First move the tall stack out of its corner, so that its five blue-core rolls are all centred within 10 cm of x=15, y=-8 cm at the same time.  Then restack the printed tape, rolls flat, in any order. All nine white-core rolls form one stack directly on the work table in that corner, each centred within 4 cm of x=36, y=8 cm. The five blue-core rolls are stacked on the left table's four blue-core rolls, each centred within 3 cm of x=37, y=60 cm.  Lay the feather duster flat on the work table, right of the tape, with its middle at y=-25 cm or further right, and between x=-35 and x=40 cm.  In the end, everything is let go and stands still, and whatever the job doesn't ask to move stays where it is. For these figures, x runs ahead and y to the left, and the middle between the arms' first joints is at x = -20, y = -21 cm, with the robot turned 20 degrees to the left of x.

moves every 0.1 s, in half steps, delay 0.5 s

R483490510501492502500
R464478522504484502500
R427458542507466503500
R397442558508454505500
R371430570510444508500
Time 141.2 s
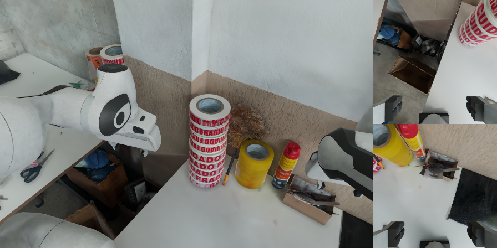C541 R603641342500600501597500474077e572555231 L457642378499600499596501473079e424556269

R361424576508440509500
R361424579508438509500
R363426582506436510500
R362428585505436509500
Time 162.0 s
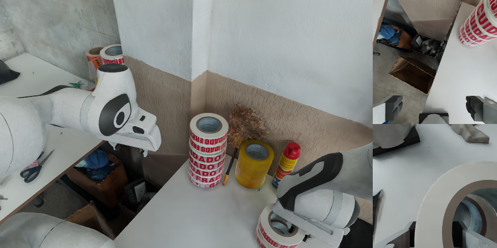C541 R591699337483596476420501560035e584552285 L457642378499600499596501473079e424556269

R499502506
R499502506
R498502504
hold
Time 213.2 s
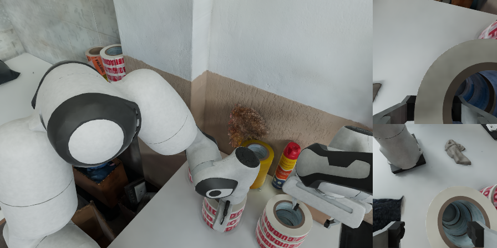C541 R591666338483596476420501560076e582549252 L530691356486599505534500594037e460557325

L503522498496500498540
L504520500498500497540
L504520500498500497520
L504520500
L503520498
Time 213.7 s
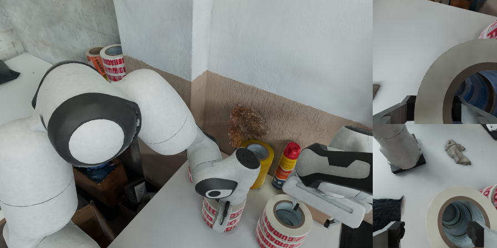C541 R591666338483596476420501560076e582549252 L530692356486599506534499594037e460557325

L503520498
L502518496
L501494494
L502466496
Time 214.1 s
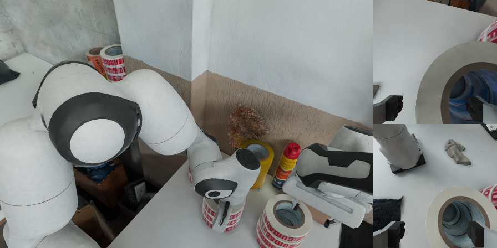C541 R591666338483596476420501560076e582549252 L530692357486599507534499594078e461557326

L502428499
L500398500
L488398522498506501500
L475410544499510503500
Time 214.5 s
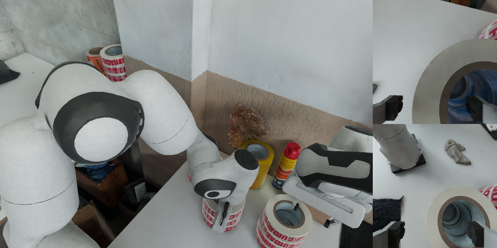C541 R591666338483596476420501560076e582549252 L530694357487599505534499594078e461557326

L457436583498516501500
L447460612496520500500
L440474635492522498500
L441480649489524497500
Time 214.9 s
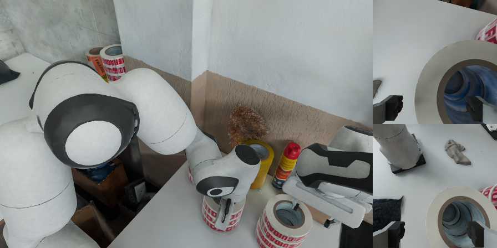C541 R591666338483596476420501560076e582549252 L532686357489599505534499594078e458556323

L438498639491526496500
L437516626490528495500
L443540598490526495500
L450554580491524494500
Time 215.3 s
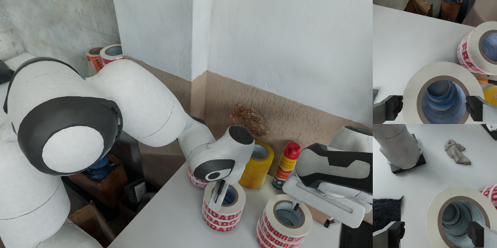C541 R591666338483596476420501560076e582549252 L526679372490599508541497591078e454553321

L479552562491520494500
L505544553494518494500
L519524538495514496500
L520510525498510497500
